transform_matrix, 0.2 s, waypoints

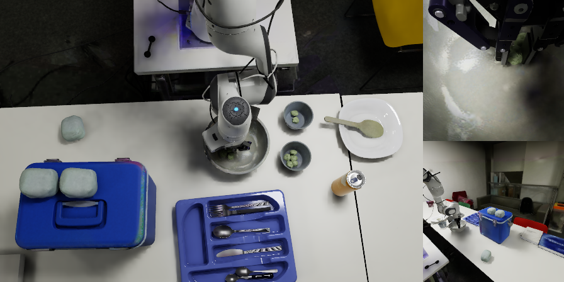R 454 57 26, 1 0 -100, -31 -95 0, 23. Camera 789 0 1248, -28 0 -96, 1 100 -1
matrix: 0.950 -0.313 0.006 0.454 -0.313 -0.950 0.003 0.057 0.005 -0.005 -1.000 0.026; gripper: 0.023

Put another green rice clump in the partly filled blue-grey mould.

matrix: 0.950 -0.314 -0.001 0.448 -0.314 -0.950 0.000 0.057 -0.001 0.000 -1.000 0.098
